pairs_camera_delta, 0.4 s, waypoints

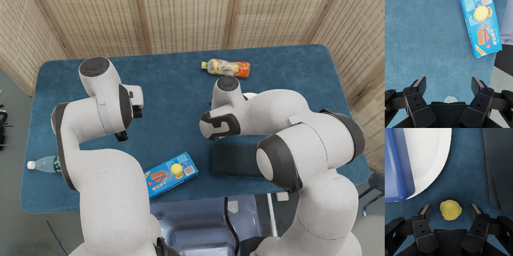R 114 -10 1238, 0 41 91, -26 88 -39, 60. L -226 -4 966, -1 42 91, 18 89 -41, 70. Camera 1151, 1 -41 -91

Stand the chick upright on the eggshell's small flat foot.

R: position x=+0 y=+0 z=+0 rotation rx=+0.1 ry=+0.0 rz=+0.0 grip=-1 | L: position x=-9 y=-8 z=-8 rotation rx=-0.2 ry=+0.0 rz=+0.1 grip=+1
